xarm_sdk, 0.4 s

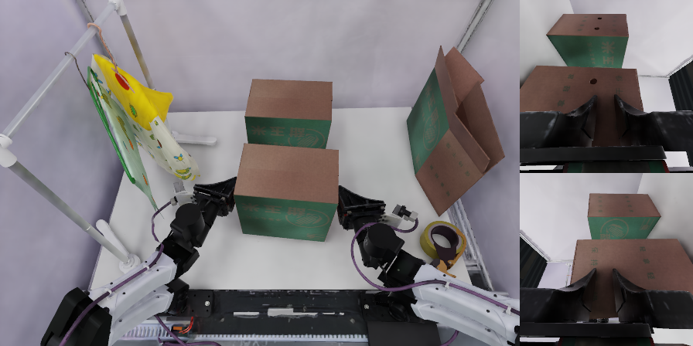R 251 -146 210, 99 11 -7, -6 -2 -100, 31. L 282 142 205, 95 -29 -9, 9 -3 100, 31. Camera -147 24 953, 53 5 -85, 3 -100 -5
right.set_servo_cartesian([251.2, -146.0, 209.8, -93.8, -0.8, -83.6])
right.set_gripper_position(316)
left.set_servo_cartesian([281.6, 142.2, 205.2, 95.3, -0.2, 72.8])
left.set_gripper_position(312)

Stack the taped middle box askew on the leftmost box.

right.set_servo_cartesian([259.1, -128.2, 301.8, -95.4, -2.0, -76.7])
right.set_gripper_position(310)
left.set_servo_cartesian([285.1, 127.8, 297.1, 96.6, -0.8, 70.1])
left.set_gripper_position(302)
